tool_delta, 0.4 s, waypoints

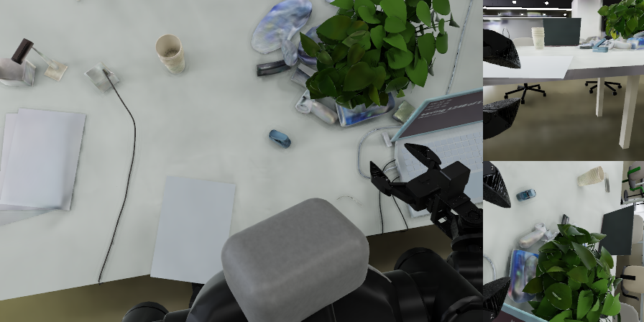R 349 893 180, -37 57 73, 89 1 45, 92. L -125 1129 -183, 11 31 94, -3 95 -31, 41. Camera 1130, 0 98 17, 100 0 0

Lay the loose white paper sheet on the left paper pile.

L500484551500500500499
